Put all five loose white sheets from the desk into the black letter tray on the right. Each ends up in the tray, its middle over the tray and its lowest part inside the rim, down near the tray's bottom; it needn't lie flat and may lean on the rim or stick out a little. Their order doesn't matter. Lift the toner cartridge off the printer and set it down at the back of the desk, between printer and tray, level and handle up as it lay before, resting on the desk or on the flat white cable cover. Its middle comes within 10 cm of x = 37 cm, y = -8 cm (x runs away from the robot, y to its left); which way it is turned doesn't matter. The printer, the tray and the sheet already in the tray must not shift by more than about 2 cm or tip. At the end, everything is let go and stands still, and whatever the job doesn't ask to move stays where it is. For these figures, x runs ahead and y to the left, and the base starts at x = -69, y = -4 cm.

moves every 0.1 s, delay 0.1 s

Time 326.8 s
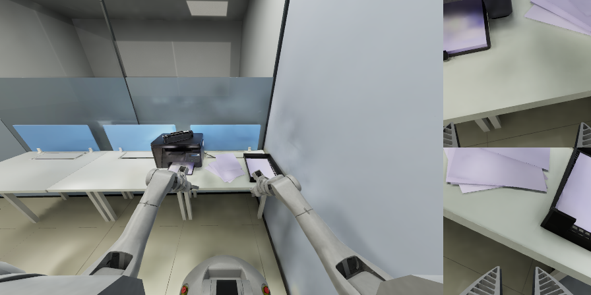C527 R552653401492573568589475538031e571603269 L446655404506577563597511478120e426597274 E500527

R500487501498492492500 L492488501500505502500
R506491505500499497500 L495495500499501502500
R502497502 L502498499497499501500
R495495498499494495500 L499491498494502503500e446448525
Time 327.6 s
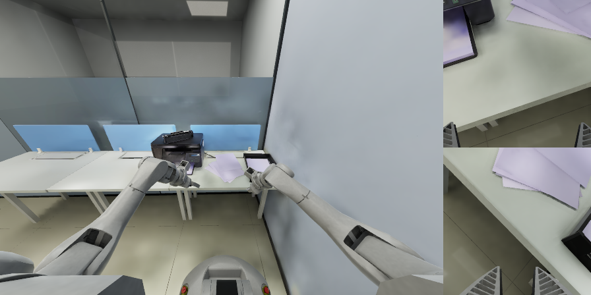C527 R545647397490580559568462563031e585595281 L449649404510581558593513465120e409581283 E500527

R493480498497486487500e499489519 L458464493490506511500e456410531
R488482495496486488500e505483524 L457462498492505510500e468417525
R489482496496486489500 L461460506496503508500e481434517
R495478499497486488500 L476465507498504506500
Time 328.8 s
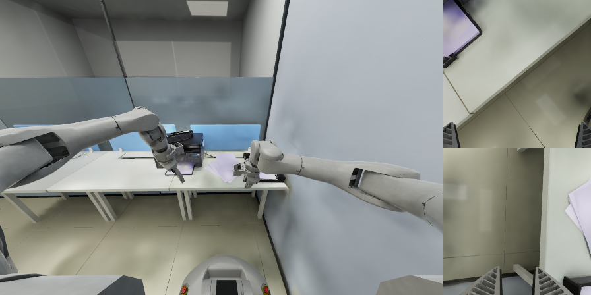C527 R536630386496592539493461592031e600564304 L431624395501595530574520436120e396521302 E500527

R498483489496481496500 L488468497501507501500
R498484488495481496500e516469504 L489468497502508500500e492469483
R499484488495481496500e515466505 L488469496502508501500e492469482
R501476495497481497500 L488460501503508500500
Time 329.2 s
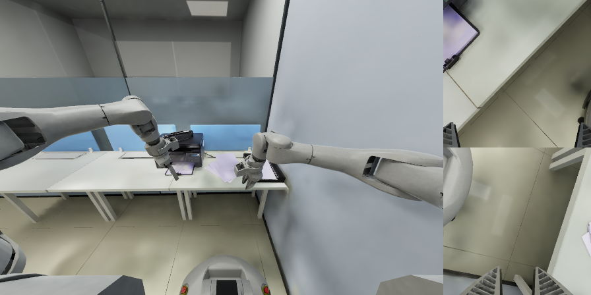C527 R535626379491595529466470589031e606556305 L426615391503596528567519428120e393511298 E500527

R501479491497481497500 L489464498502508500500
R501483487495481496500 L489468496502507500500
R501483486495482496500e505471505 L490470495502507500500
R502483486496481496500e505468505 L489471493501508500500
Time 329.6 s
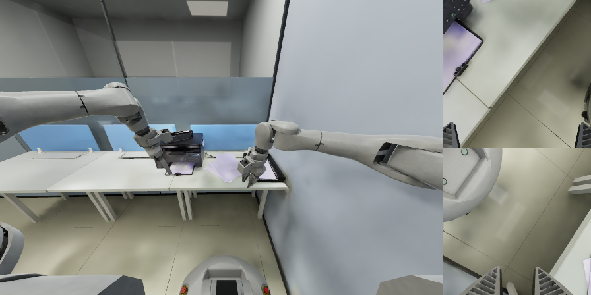C527 R535619374489598519442478579031e609547306 L422603389505595529558521421120e390503290 E500527

R502476492497481497500 L489470493501508500500
R502479489496481497500 L490469493502508500500
R501481487496481496500 L490470493502508501500
R500479488496481496500e496462507 L490472492501507501500e495489482
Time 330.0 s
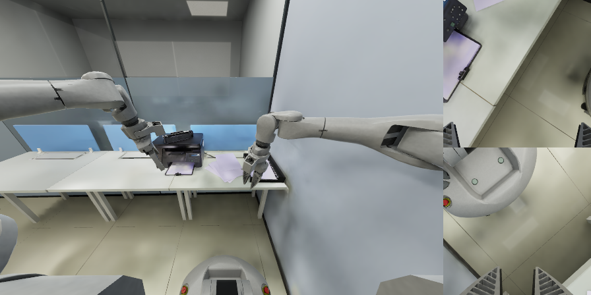C527 R536613368490599509423487562031e610535308 L417592386508595529549521415120e387499283 E500527

R500477489497481496500 L490472492501507500500e496489483
R499476491497481497500 L489467495502508500500
R500480487496481497500 L488468495502508500500
R500480487496481496500 L488472493501507500500
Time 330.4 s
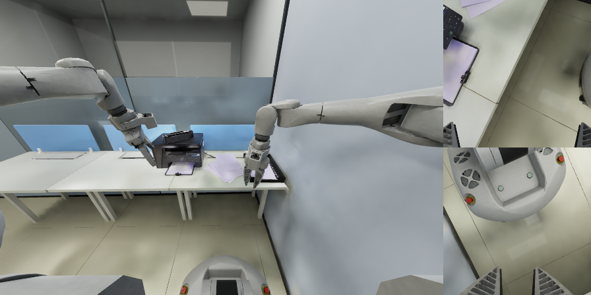C527 R537607362494600499408495540031e607523311 L413582382511595528539522410120e385496277 E500527

R500484490497485497500e488470505 L491479494501505500500
R499487496499490498500 L494486496501503501500
R498490499500493499500 L495492497500502501500e502489494
R500495497499495499500 L496494498500502500500e503487495
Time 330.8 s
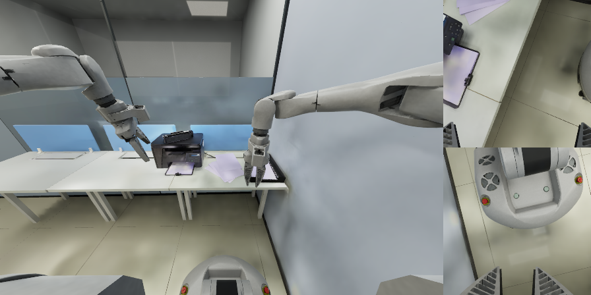C527 R537602358499600494403500523031e604514313 L410576379512596527533522408120e384495273 E500527

R500496497499496499500e494480500 L499483503503502500500
R500496497499496499500e493476499 L500487502
R497490501501496500500 L499494498500502500500
R498493499500496500500 L497496498
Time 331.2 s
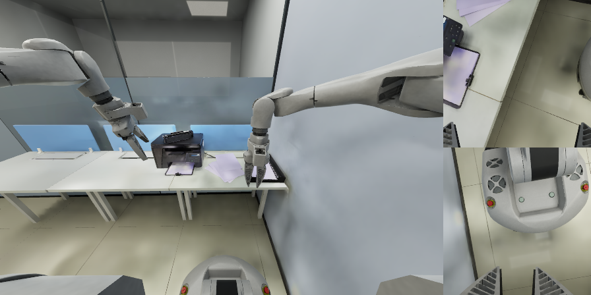C527 R538601357500600492402502517031e601509313 L409573379513595528531523408120e385492271 E500527

R499497497499497500500 L497497499e504488496
R500498499e494485499 L498498499e504488497
Re495485499 L500487505503501500500
R498495503 L501494503
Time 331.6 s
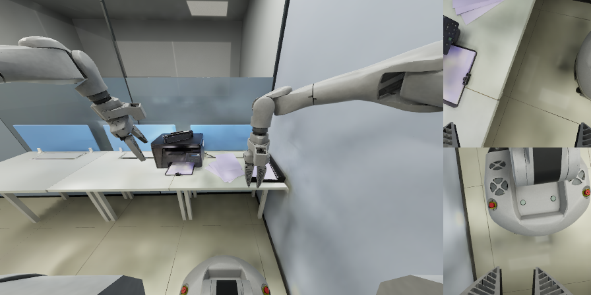C527 R538601356501600491401502514031e600506313 L408572378513595527530522407120e386490271 E500527

R498498500
hold
hold
E501604
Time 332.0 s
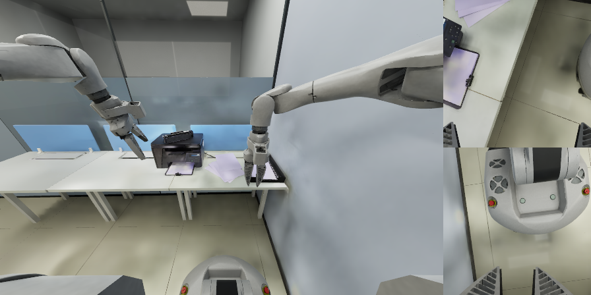C527 R538600356501600492401502514031e600504313 L408571379513595528530523407120e386490270 E500530

E501604
E500563
E501514
hold
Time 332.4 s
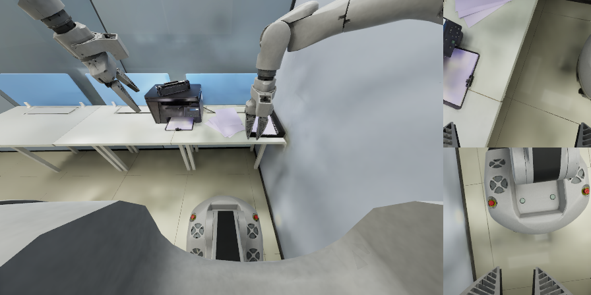C547 R537594355501600492401502514031e599498313 L408565378513595528530523407120e385484269 E500547

B505501500
B510502500
B515502499
B519503499
B521504499
B522504499
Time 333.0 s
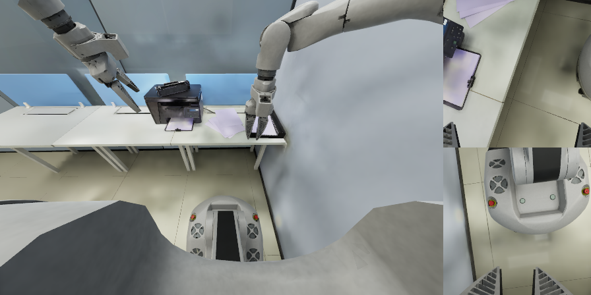C547 R537593353501600492401502515031e599498309 L408565377513595528528523407120e384483269 E500547

B522505499
B522505499
B522505500
B523505500
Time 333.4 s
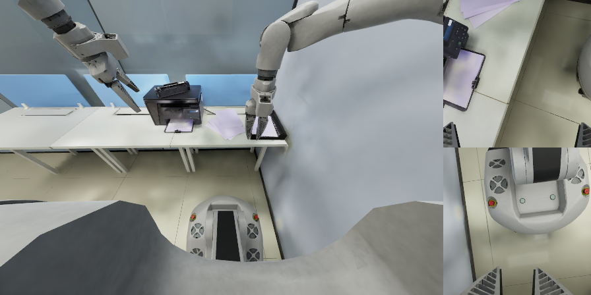C547 R537594357501600492401502514031e599498314 L408566380513595528529523407120e385484272 E500547

B523504499
B523504499
B522504499
B522505499
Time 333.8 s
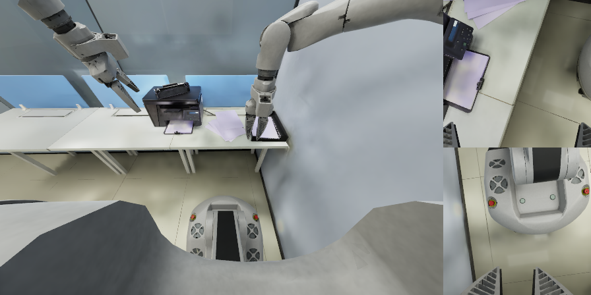C547 R536595354501600492401502514031e598499311 L407566377513595528529523407120e384484269 E500547

B522505499
B522505499
B522505499
B522505499
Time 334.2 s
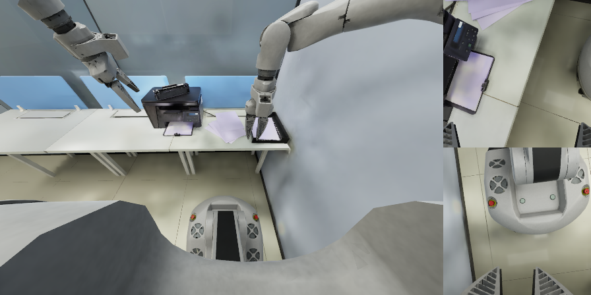C546 R539592357501600492401502515031e601497313 L410564380513595528529523407120e386482272 E500547

B522505499
B522505499
B522504499
B523504499
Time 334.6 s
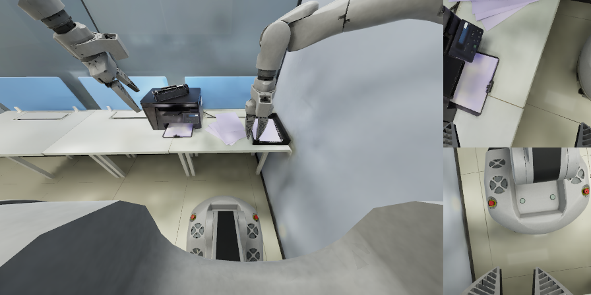C547 R536595356501600492401502515031e598500312 L407567379513595528529523407120e384485271 E500547

B523504499
B523505499
B522505499
B522505499
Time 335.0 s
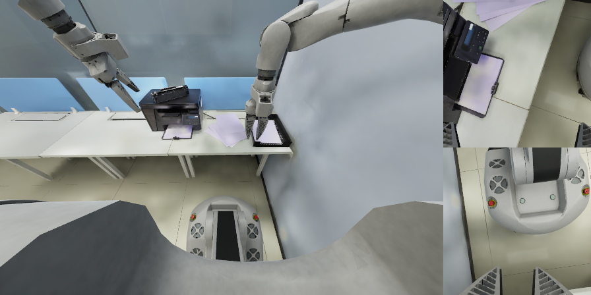C547 R535591355501600492401502514031e597496311 L405563377513595528530523407120e383481269 E500547

B522505499
B522505499
B522505499
B522505498
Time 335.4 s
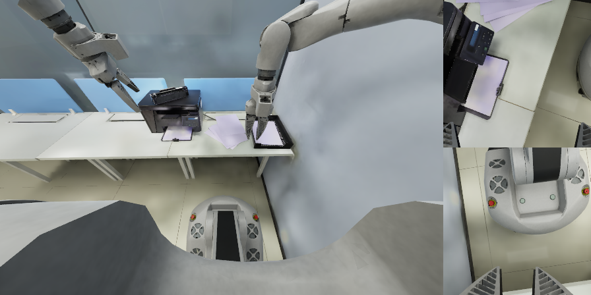C546 R538592356501600492401502514031e601497313 L409564378513595528530523407120e387482270 E500547

B522504499
B522504499
B522504499
B522505499
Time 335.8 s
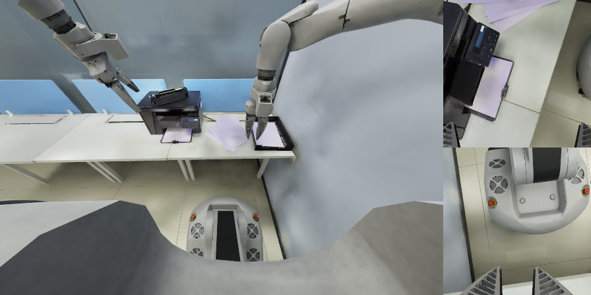C547 R537595355501600492401502514031e599500312 L408567378513595528529523407120e385485270 E500547

B523505499
B523505499
B523505499
B522505498
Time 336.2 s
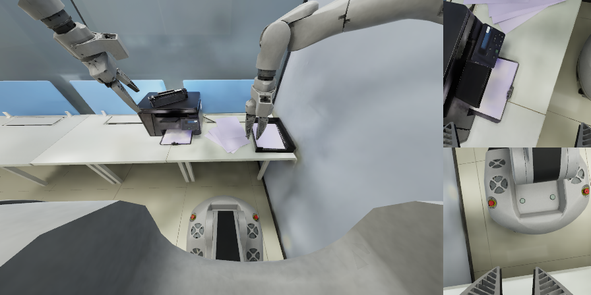C547 R537595356501600492401502514031e599500312 L408567379513595528529523407120e385485270 E500547

B522505499
B522505499
B522504499
B522504499
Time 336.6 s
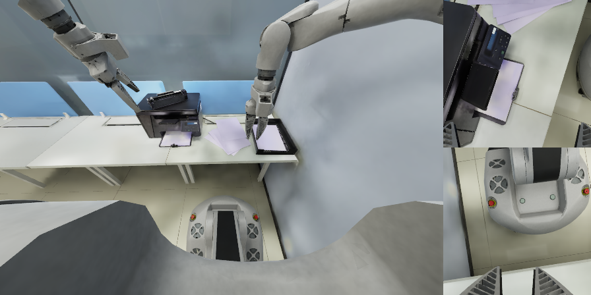C547 R540593355501600492401502514031e602497311 L411564377513595528529523407120e388482269 E500547

B522504499
B522505499
B522505499
B522505498
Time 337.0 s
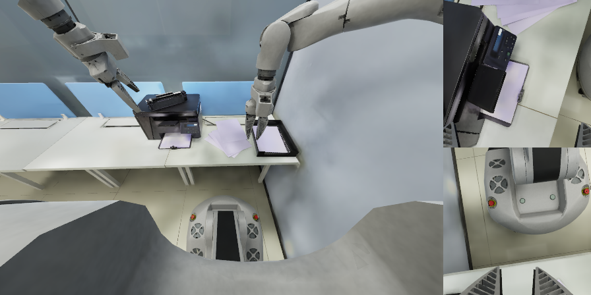C547 R538594358501600492401502515031e600498315 L409566382513595528529523407120e386484274 E500547

B522505499
B523505499
B523505499
B523505499
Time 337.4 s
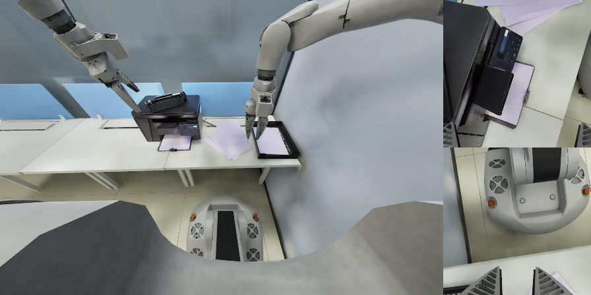C547 R540594355501600492401502514031e603498312 L411565378513595528529523407120e388484270 E500547

B522504499
B522504499
B522504499
B522505499
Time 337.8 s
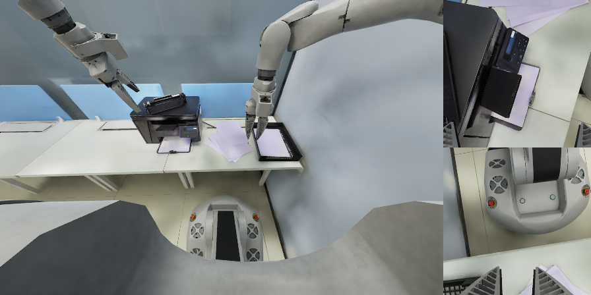C547 R542590357501600492401502515031e604495313 L413562380513595528529523407120e390480272 E500547

B522505499
B522505499
B522505499
B522505499
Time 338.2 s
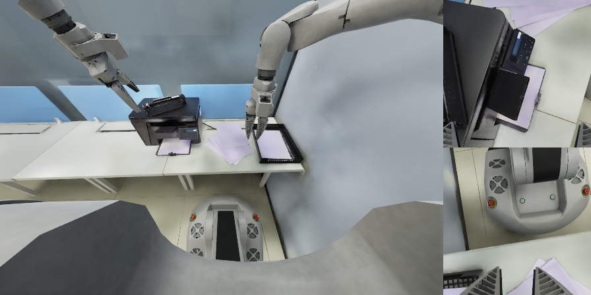C546 R541592356501600492401502515031e602497312 L412564380513595528529523407120e388482271 E500547

B522505499
B522505499
B523505499
B523504499
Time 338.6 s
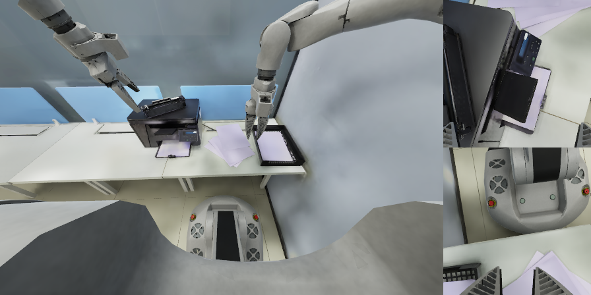C547 R536595359501600492401502513031e598499317 L407567381513595528530523407120e385485272 E500547

B523504499
B522504499
B522505498
B522505498
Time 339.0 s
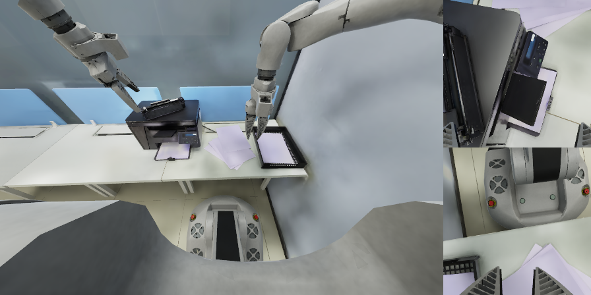C547 R535593357501600492401502513031e597498314 L405565378513595528530523408120e383483269 E500547

B522505499
B522505499
B522505499
B522505499
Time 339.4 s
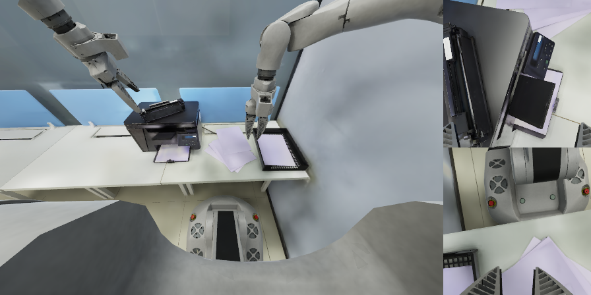C547 R539595356501600492401502514031e601499313 L410566379513595528529523407120e387484271 E500547

B522505499
B522505499
B522504499
B522504499
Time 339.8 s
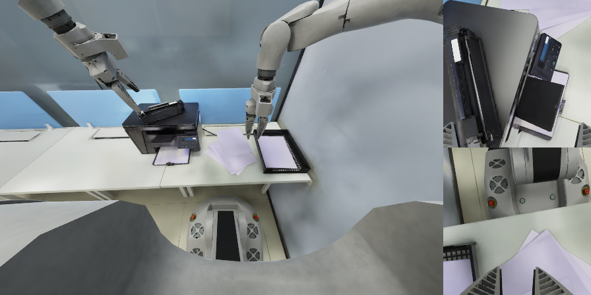C547 R536600354501600492401502514031e598505311 L407572377513595528529523407120e384490269 E500547

B523504499
B523505499
B523505499
B522505499
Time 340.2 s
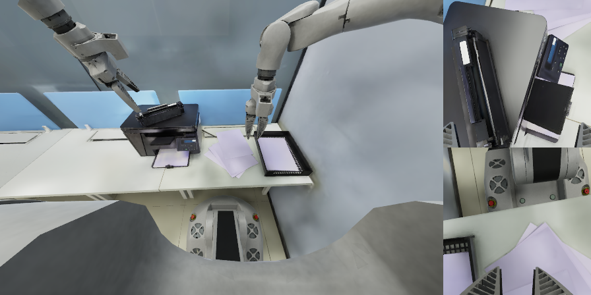C547 R536595358501600492401502515031e598499314 L407567381513595528529523407120e384485273 E500547

B522505499
B522505499
B522505499
B522505499
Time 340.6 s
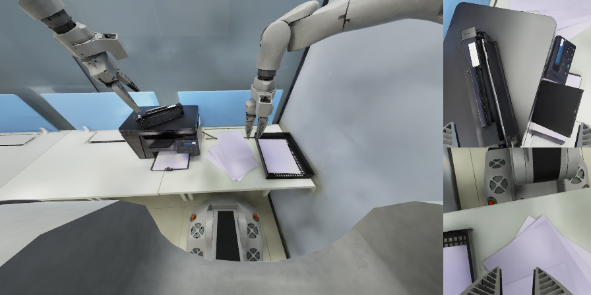C546 R537591358501600492401502514031e599496315 L408563381513595528529523407120e385481272 E500547

B522505499
B522504499
B522504499
B522504499
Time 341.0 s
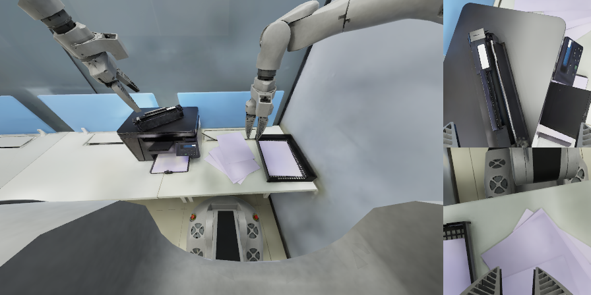C546 R539595356501600492401502514031e601500313 L410567379513595528529523407120e387485271 E500547

B522505499
B522505499
B523505499
B523505499
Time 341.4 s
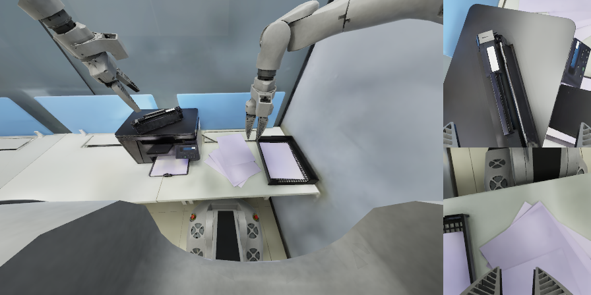C547 R539590358501600492401502515031e601495314 L410562381513595528529523407120e387480273 E500547

B523505499
B522505499
B522505499
B522505498
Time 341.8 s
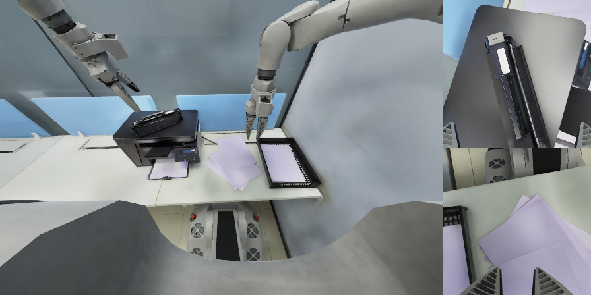C547 R538594356501600492401502514031e601498313 L409565378513595528530523407120e387483270 E500547

B522505498
B522504499
B522504499
B522504499
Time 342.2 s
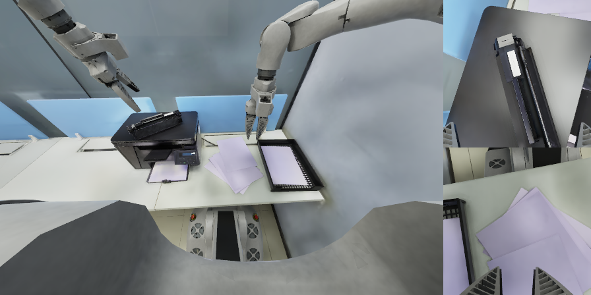C546 R537593357501600492401502514031e599497314 L408565380513595528530523407120e385483271 E500547

B522505499
B522505499
B522505499
B522505499
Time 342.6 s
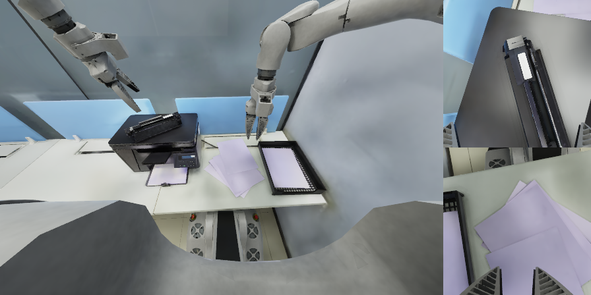C547 R537593356501600492401502513031e600497313 L408565378513595528530523408120e386483269 E500547

B522505499
B522505499
B522505499
B522505499
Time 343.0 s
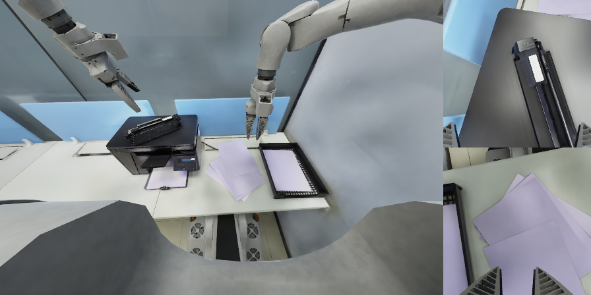C547 R539597354501600492401502515031e601502310 L410569377513595528529523407120e386487269 E500547

B518504499
B513503499
B508502499
hold
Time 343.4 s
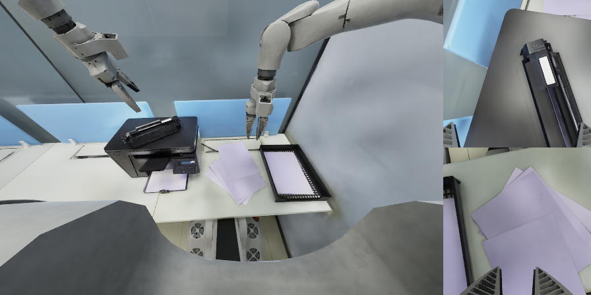C547 R535597354501600492401502514031e597502311 L406569377513595528529523407120e383487268 E500547

hold
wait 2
R498507506501500499500e496502503
R493527519503498499500e485510511
R485554532505495498500e472523520
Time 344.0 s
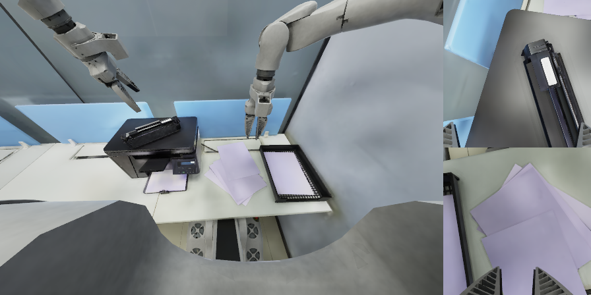C547 R534599356501600494401502514031e594503312 L406569377513595528529523407120e383487268 E500547

R475577537506492497500e460537526
R464592534507488498500e450548525
R453598524507484500500e446555520
R445594512506481501500e446557512
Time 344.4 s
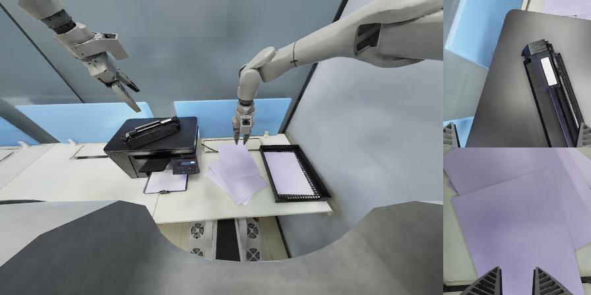C547 R523629373503600506400503501031e580517320 L406569377513595528529523407120e383487268 E500547

R443582499504481502500e449554504
R449565489502484502500e459544499
R466541487501490502500e474529497
R485519491500496501500e489513498
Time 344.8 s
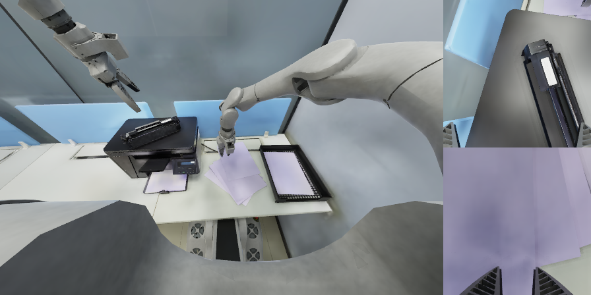C547 R503657375498599513402501479031e562534323 L406569377513595528529523407120e383487268 E500547

R497506497
R500502499
R500502499
R500502499
R500502499
R500502499
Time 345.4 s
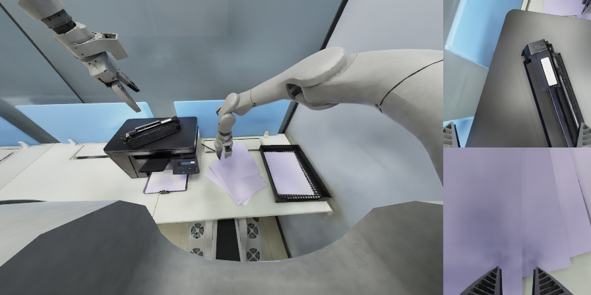C547 R501660374497599513403500477031e560537322 L406569377513595528529523407120e383487268 E500547

hold
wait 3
R501502499
R501504498
R501505498
